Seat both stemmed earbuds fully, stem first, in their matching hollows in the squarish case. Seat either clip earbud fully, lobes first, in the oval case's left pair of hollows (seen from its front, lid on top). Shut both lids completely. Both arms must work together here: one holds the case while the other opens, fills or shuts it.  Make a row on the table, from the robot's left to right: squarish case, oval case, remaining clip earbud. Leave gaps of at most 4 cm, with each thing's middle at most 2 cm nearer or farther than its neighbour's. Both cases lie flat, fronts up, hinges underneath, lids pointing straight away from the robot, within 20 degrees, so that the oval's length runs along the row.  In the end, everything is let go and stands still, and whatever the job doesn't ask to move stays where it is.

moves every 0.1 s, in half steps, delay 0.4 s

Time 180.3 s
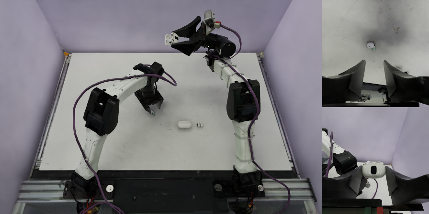C558 R507638411405469497501486599054 L487725381500600508584496553043

R500496500 L498494498
R500496498 L500494498
R500496498 L500494498
R500496498 L500494498
L500494498
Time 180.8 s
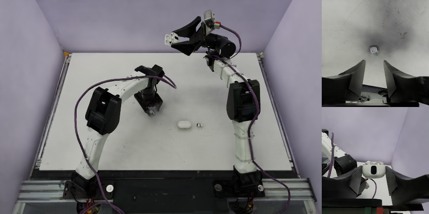C558 R507638412405469497501485599054 L486729381497600506584499554043

L500494498
L500496500
L502494500
L502496500
L502496500
L502496502
L502496502
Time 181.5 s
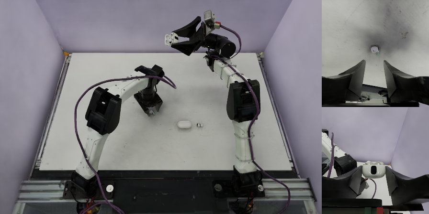C558 R507638412405469497501485599054 L485728380496600506584500554043

L502496502
L502496502
L495502513
L489506524
L488510528
L485516531500502498500
L484526527
L487532520
L493536513
L500534510
L502534509
L503538507
L499538504
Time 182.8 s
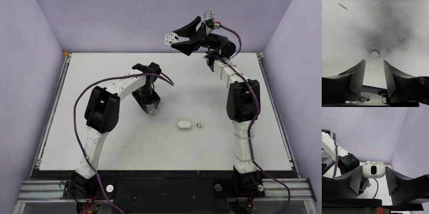C558 R507638412405469497501485599054 L483729384497600506584499555043

L498538502
L498536500
L498534500
L498534500
L496534499
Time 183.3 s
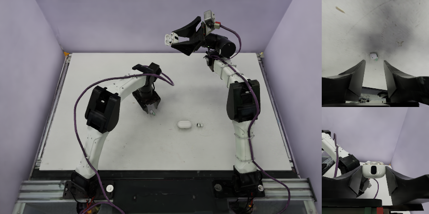C558 R507638412405469497501485599054 L483730385497600508584498555043

L496530499
L496518499
L500504502
L500496502
hold
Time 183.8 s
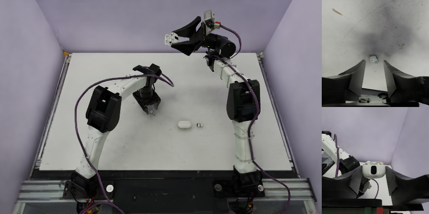C558 R507638412405469497501485599054 L483733385497600507584499554043

hold
hold
hold
hold
hold
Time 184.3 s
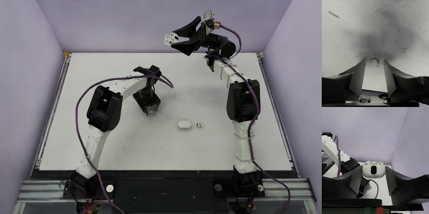C558 R507638412405469497501485599054 L483735385497600506584499554043

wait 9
L500496500500500500468
L500496500502500500468
L500498500500500500477
L500498502502502500494
L500496502502500500494
L500498502502500500494
L500476502502500500504
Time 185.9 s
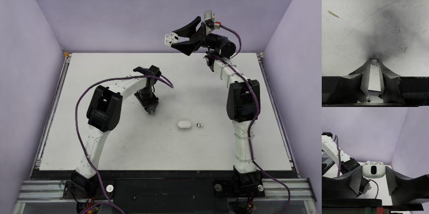C558 R507638412405469497501485599054 L483735385498600506584499554018

L500454502
R479510514489502504490 L500426502
R459520528478504507490 L501400506
R434536541465506509490 L468388505512498492500
R416550553457508511490 L433390495517496487500
R405570559455514508490 L391398482522492484500
R399590566454520504490 L378406487527490479500
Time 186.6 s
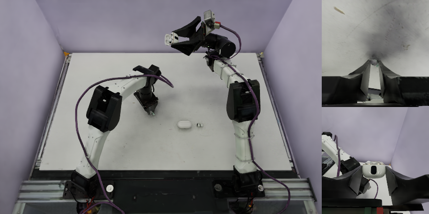C558 R507638412405469497502486599054 L483731384496600504584501554018

R389614566457526499490 L385414493533494481500
R382630560462530494490 L397420495536498484500
R377636546472532490490 L403422495539500488500
R376636534480534487490 L403420495539500492500
R379632518493536486490 L400412498541500499500
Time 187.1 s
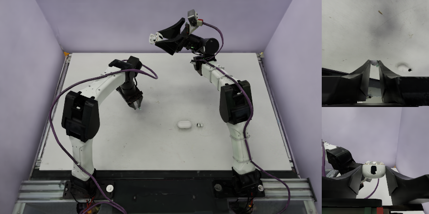C558 R491640416407463507505506600054 L464712379501599513580492559018

R381628508501536486490 L397408502542498505500
R384622495511536486490 L398406508544498514500
R385616485520536486490 L396406516546494523500
R390608471527538490490 L403402542548488535500
R390598461534540493490 L410400564550480544500
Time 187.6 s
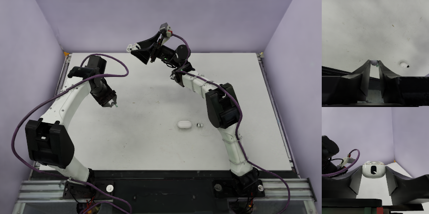C558 R466656417409468526521519596054 L441695374503594535576476560018

R400582451541540501490 L438404603549474554500
R410564445547540508490 L457398636552466559500
R430536446549540517490 L483420642547468556500
R446504447552540526490 L497448633539468546500
R461480446552538532490 L496488593530472529500
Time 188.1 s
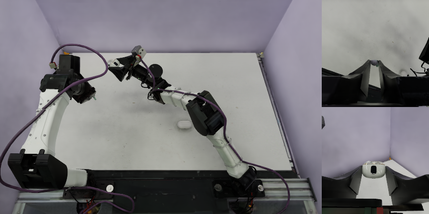C558 R442672409413471540540509591054 L423679374485582556575473560018

R470472442552536534490 L500506566525478516500
R489476459539526527490 L500500545523486507500
R503486476527518518490 L502500535518490502500
R515492495518510510490 L505492532516494500500
R518488504514506509490 L506490530515494499500
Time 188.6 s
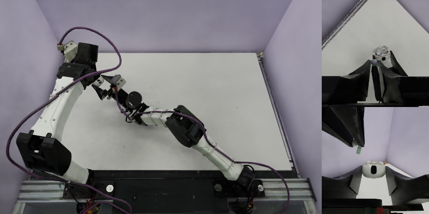C558 R425682396424457549557492581054 L421672391456563564574485565018

R515494505512502509490 L506492528513496499500
R512498503513500507490 L507494526511496498500
R508502502511498505490 L507496524509498498500
R504508501508498502490 L506500518
R499508496 L506500511
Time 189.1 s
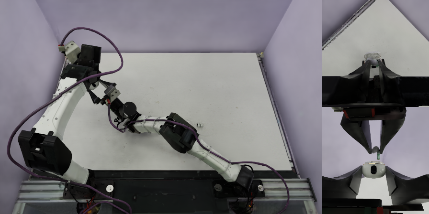C558 R423679390432447551565488575054 L420673393452559565572484567018

R496500491 L503498507
R494494490 L502494502
R493496492 L500494500
R495498495 L500494500
R497498497 L500494500
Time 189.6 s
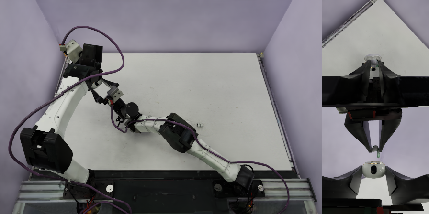C558 R425680392435443550567488573054 L421673396452556567571481568018

R497500497 L498494500
hold
hold
hold
hold
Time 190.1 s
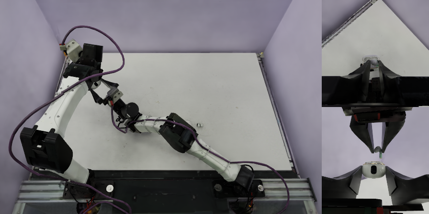C558 R425680391434442548566486574054 L421672396452556567571480568018

hold
hold
hold
hold
hold
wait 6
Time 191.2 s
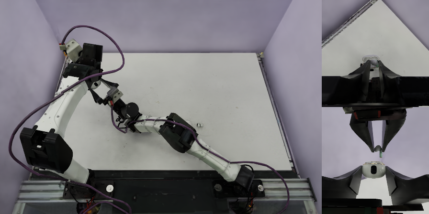C558 R424680391434442548566486574054 L421672396452556567571480568018

R500496500 L499506504502500500500
R500496500 L496510507
R500496500 L494516509504500499500
R500496500 L493520511
R500496500 L493526511
R500496500 L494526509504500499500
R500496500 L496522507
R500496500 L497520505
L497510503
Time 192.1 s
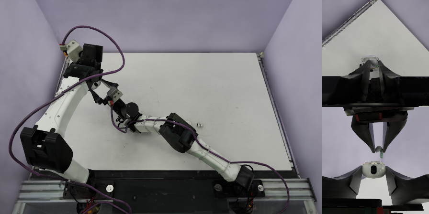C558 R424680391434443548566486574054 L421673397452556568571480567018

L497506503
L496508501
L496508501
L496506499
hold
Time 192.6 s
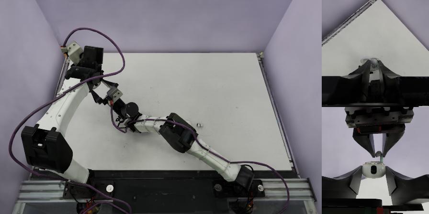C558 R424680391434442548566486574054 L421675398452555568571479567018

L500496500
L500494500
L500496498
L498498498
hold
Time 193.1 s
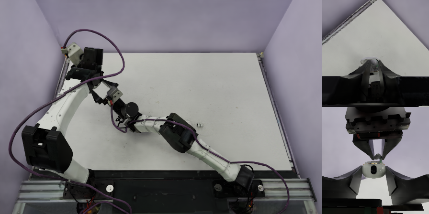C558 R424680391434442548566486574054 L421677398452555568571479567018

hold
hold
hold
hold
L500504500496502499500
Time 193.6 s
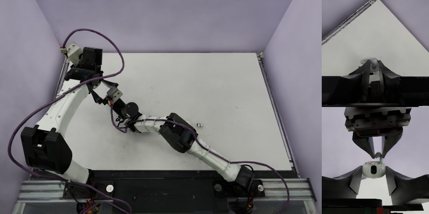C558 R424680391434442548566486574054 L421676398452554569571478567018

L500506500
L502508498
L505510497
L507514495
L510518494
L513516495
L517512498
L517512496
L515510495
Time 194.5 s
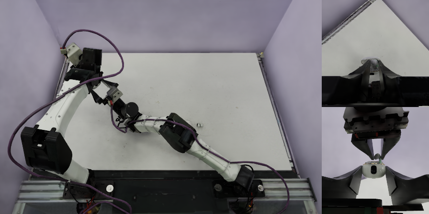C558 R424680391434442548566486574054 L420678397453556568571479567018

R502496498 L511506496
R502496498 L505504495
R502496498 L505504495
R502496498 L505504495
R502496498 L505504495
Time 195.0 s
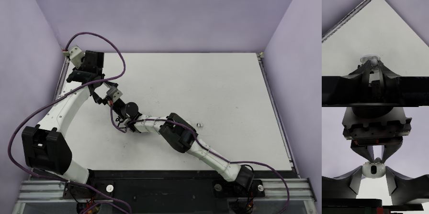C558 R424680391434443548566486574054 L422680397453556569572479566018

R502496498 L505504495
R502496498 L505504497
L505504497
L503504497
L503506497
L503506497
L503506497
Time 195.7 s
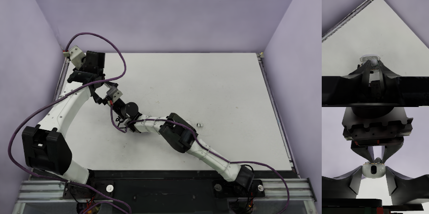C558 R424680391434443548566486574054 L422680397452555569571478567018

L503506497
L503506497
L503506497
L500506498
L500504498
L500506498
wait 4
L498500500500500502514
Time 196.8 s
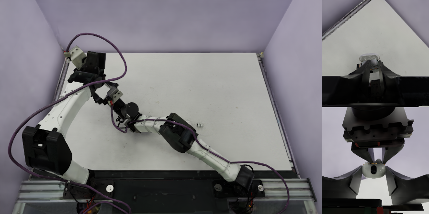C558 R424680391434442548566486574054 L423680397453555569571478567018

L498500500500500502505
hold
L496498501500498502495
L497498503
L497498503
hold
L497490503
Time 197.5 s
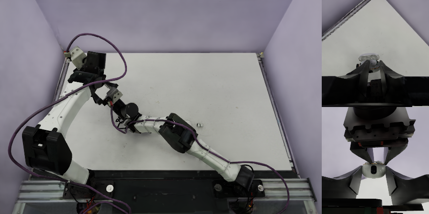C558 R424680391434442548566486574054 L423680396453556568572479567023

L495484505
L492476507
L492470508
L492456507
L492446507
L494454507
L494466509506500499500
L496480509
L495482511
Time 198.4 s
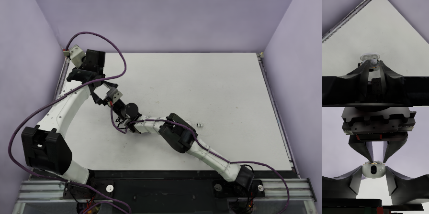C558 R424680390434442548566486574054 L422678395453557567572481567023

L495482511507500497500
L497480514507500497500
L497480514507498497500
L499482512507500497500
L502490509
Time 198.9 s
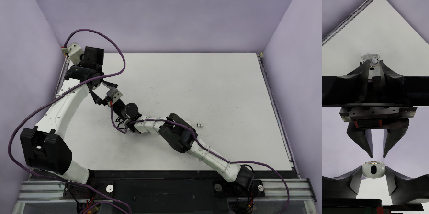C558 R424680390434442548566486574054 L422675395453557567572482567023

L501500504
L501502504
L501500504
hold
hold
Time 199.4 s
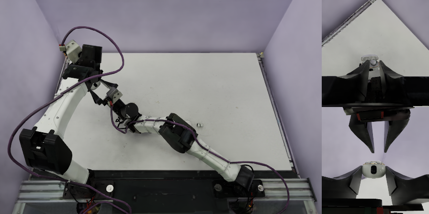C558 R424680391434443548566486574054 L422673396453556568572479567023

hold
hold
hold
hold
hold
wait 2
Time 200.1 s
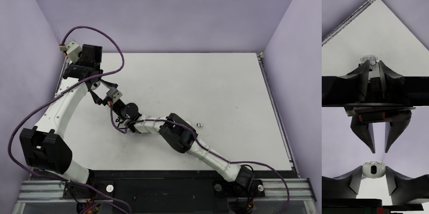C558 R424680391434443548566486574054 L422673396453556568572479566023

L492502500490500492500
L484504500477500483500
L478506499465500474500
L480516489456500470500
L487530477450502468494
L492538470448504468494
L492550474457504474495
L490556479464504480500
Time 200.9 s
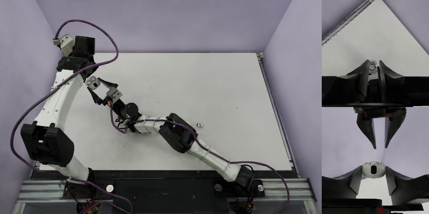C558 R424680391434443548566486574054 L417670401457564564569477569023

L495562485474504486500
L499554494481504492500
L503536495489504495500
L508536490492502498500
L511540486492502498500
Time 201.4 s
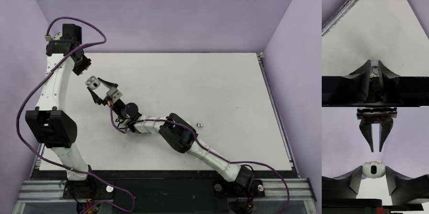C558 R424680391434443548566486574054 L413675402467580550566482573017

L514540485494502499500
L513520487
L515508489
L515502487
L518504484
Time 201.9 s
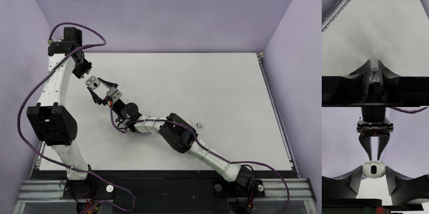C558 R424680391434443548566486574054 L413682401469584546566484573017

L520504482
L520498484
L520494484
L518494484
L516494481
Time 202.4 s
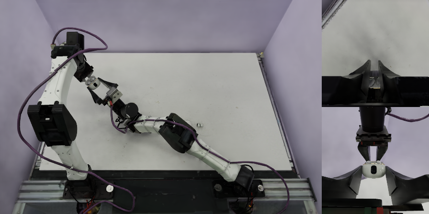C558 R424680391434443548566486574054 L413687401469584544566486573017

L516494481
L515496481
L515496481
L512500482
L512506484495500497500
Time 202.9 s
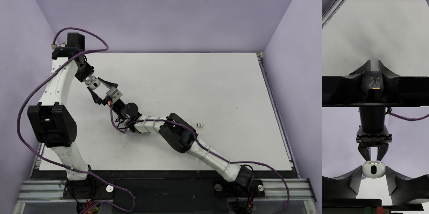C558 R424680391434443548566486574054 L413687402469583546567484573017

L509512488493500496500
L508516490491502496500
L507514489492502498500
L506514491492502498500
L506514491492502498500
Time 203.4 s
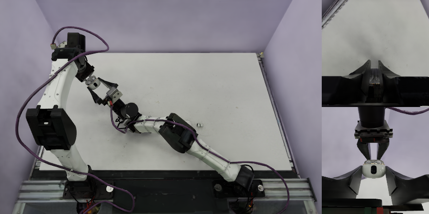C558 R424680391434443548566486574054 L414684401468581548566482573017

L511508486492502498500
L515502481492502498500
L518496475492502498500
L523490470492502498500
L526484467493504496500
L529478461493504496500
L531476462491504494500
L530474466493504494500
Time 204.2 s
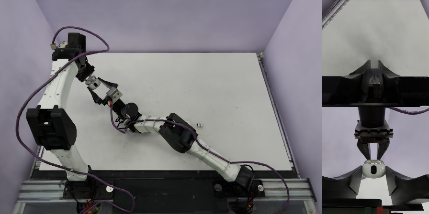C558 R424680391434443548566487574054 L414684400467581548565483574017

L520464476
L521458472
R498506502 L519448471497504497500
R498508502 L517438471
R495510503 L511450476
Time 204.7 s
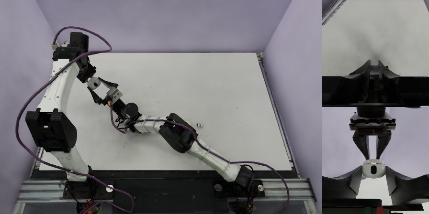C558 R424679391434442548566487574054 L417681396467582546565484574017

R495508503 L500466490
R498508502 L483476511507496504500
R498506502 L478474524513494505500
R500506500 L475472531517494506500
R500504500 L475470538519494506500
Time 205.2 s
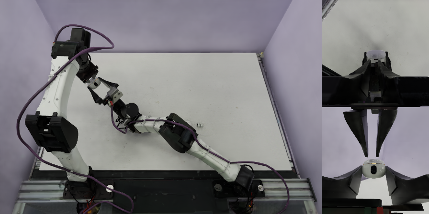C558 R424679391435442548566487574054 L423675390472586542568486572017

L478474536519494506500
L479480532517494506500
L480490524511496505500
L486494515507498504500
L494498507
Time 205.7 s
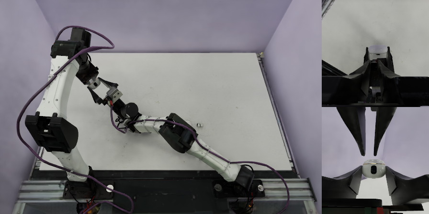C558 R424679391434442549566487574054 L424674388473587541568487572017

hold
hold
L501504496
L501504494
L501504494
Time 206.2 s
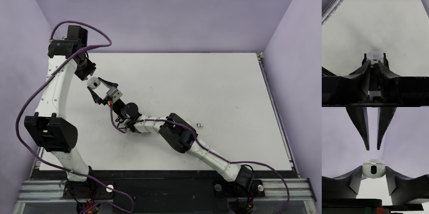C558 R424679391434442548566487574054 L421672392470584546566483573017

L501504494
L501504494
L503504495
L503504497
L503502497
L503502497
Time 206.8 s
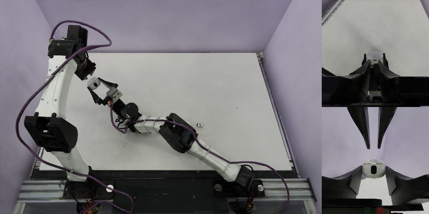C558 R424680391434443548566487574054 L421672392470583547567483573017

hold
hold
hold
hold
hold
R539518482475504494490 L499482494502506502500
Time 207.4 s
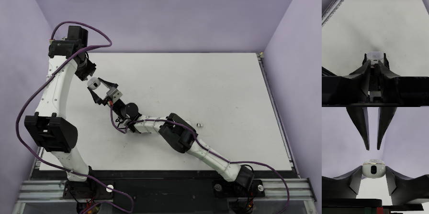C558 R424680391434443548566487574054 L421672392470584546567484573017

R580536464449508489490 L496466491505514507500
R614542448429514486490 L500492473505542507520
R629506447426522500490 L505520460505568507520
R625508444427528504490 L509556449509590506530
R619546443425532496490 L512568464517600506516
R618586446425538485490 L518584484529606508520
R620608449427542478490 L524590495536610512510
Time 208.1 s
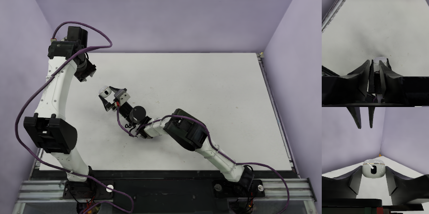C558 R437689386429466562567494574054 L421674389472584546574487567028

R624614450434546475490 L526596502546608516507
R628612449441550472490 L525592508551608518500
R633612446451554471490 L521548525548580513500
R635614444458556466490 L515504542541552507500
R640618443469558464490 L512466556536530504500
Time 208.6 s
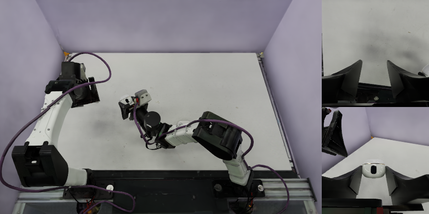C558 R461689374442496581579519558054 L421695373497584554598491519060

R644618444478558462490 L510464547527518500500
R649616445486558460490 L508474530517510498500
R651608446493558459490 L505480522513508497500
R615576464499546469490 L504484517511504498500
R578546480503532478490 L501488513507502497500
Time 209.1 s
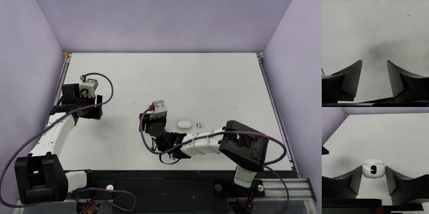C558 R483701363466524591593519530054 L423707372514576564598497481060

R548524494505522485490 L503492507
R533516499507516487490 L502496502
R527514500507512487490
R523514499505510487490
R519514498505508487490
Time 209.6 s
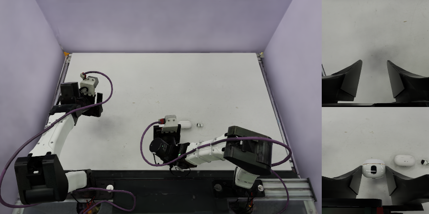C558 R500715355490534594599507509054 L423705375518571568597498477060

R515516497503506488490
R510516500502504490490
R506512501499502494490
R502506500
hold
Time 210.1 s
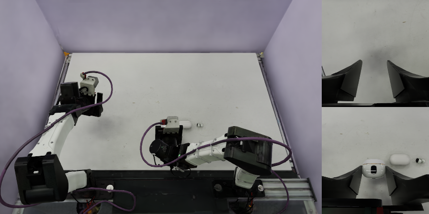C558 R503714355495532595600504504054 L424704375518571568597498476060

R498498502
R496498501
R496498501
R496498501
R496498501
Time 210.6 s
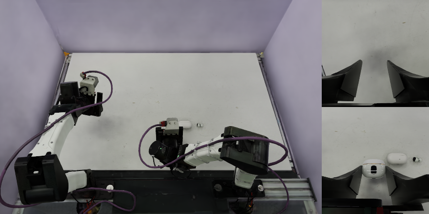C558 R504717355498531595600500503054 L424704375518571568597498476060

R496498501
R496498501
R496498501
R496498501
R496498501
R496498501
R496498501
R496498501
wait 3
R497508522
R496518544
R493526560
R494528564
R487518548
R482514533503494505490
R481514522503494505490
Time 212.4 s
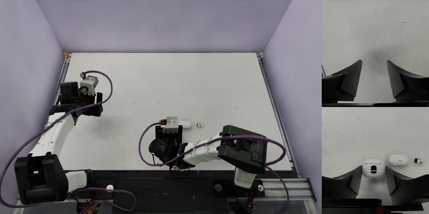C558 R504718358498532595600501502054 L423704375518571568597498477060

R484518517503494505490
R489514514502496502490
R492510510
R494508507
R494512507
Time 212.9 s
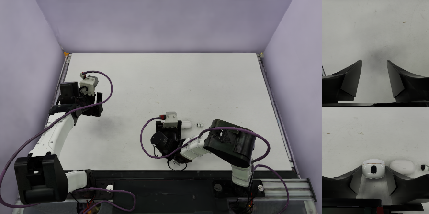C558 R504724365499532595600500501054 L423704375518571568597498477060

R497516505
R499518506
R499512506
R499506504
R501502504
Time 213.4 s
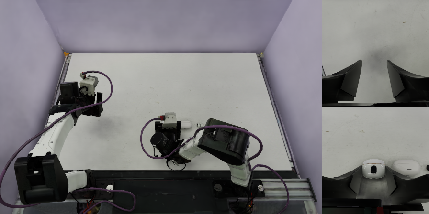C558 R503727366498532595600500502054 L423704375518571568597498477060

hold
R502502502
R503502503
R503502503
R504504501
